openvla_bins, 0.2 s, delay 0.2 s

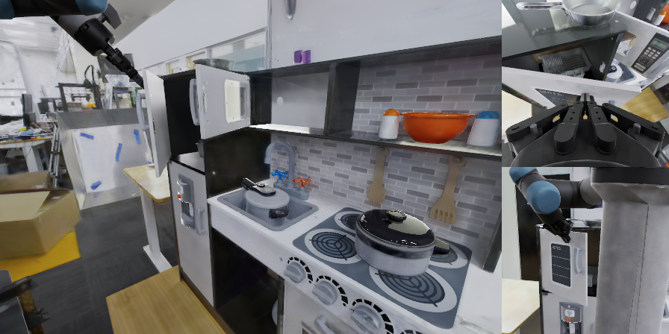R -300 -233 614, 62 64 45, 38 26 -89, 1. Camera 282, 0 -96 -28

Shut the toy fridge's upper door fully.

137 128 129 128 123 127 0
